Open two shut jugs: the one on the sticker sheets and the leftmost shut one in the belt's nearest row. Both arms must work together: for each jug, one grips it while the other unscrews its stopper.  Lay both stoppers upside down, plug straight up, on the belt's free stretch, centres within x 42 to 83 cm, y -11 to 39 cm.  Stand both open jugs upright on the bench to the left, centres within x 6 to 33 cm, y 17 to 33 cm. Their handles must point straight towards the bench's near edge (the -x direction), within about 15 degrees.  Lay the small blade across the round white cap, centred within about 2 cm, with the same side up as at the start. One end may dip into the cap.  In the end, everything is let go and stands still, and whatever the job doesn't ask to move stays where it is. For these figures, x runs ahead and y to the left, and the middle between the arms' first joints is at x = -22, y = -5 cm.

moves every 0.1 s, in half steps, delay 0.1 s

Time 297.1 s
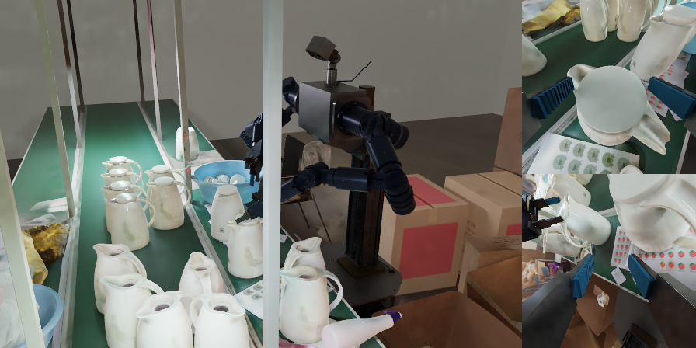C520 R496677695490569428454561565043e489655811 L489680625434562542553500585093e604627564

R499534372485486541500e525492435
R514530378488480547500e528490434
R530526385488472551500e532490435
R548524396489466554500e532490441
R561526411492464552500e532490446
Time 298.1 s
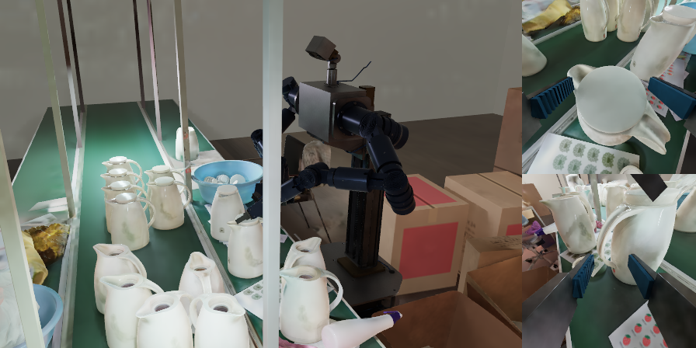C520 R514693646487542410402505517042e503650782 L489680625434562542553500585093e604627564

R510504495501494504500e504498495
hold
hold
hold
hold
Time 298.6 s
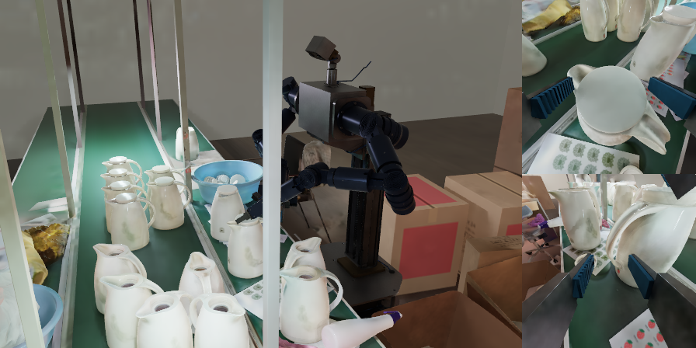C520 R518694645490542410401501512042e505650781 L489680625434562542553500585093e602626564

R499500496 L501502498492500487500
R499502491 L503502499483500475500
R500504489 L500496500482500474500
R498506489 L501496498482500472500
R500506487 L501496498482500472500e427510525
R502504488 L500496500482502474500e425516533
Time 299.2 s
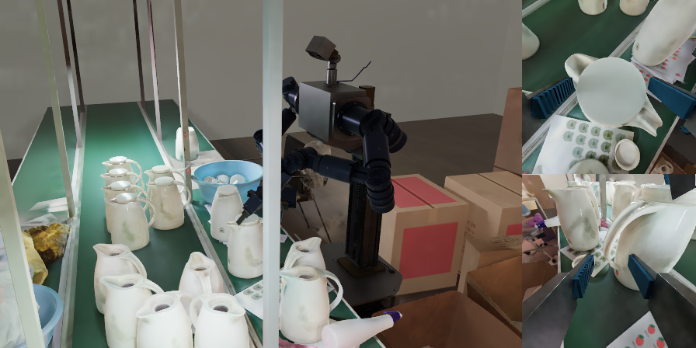C520 R516696642489542410401500512042e506650779 L489680624450581531553500585093e589624567

R500504489 L501500503484502473500
R498504489 L502500501482500472500
R500504489 L500500500482500472500e420500546
R500504489 L500500500482502472500e421510555
R500504489 L501504504482502472500
